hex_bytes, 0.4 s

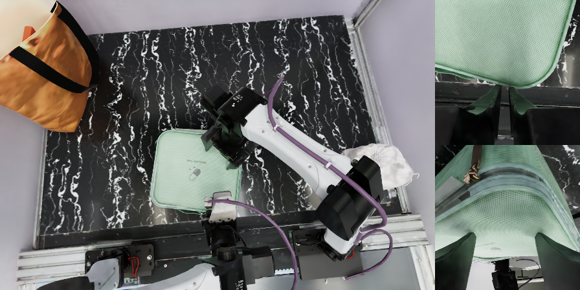R 4 665 121, -8 99 -12, 74 -2 -67, 75. L 0 676 -44, -11 72 68, 99 2 14, 11. Camera 768, 0 97 23, 100 0 0

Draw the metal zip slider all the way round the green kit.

7FD7FF7FA8008008002198058AD80380980B7CEEEC
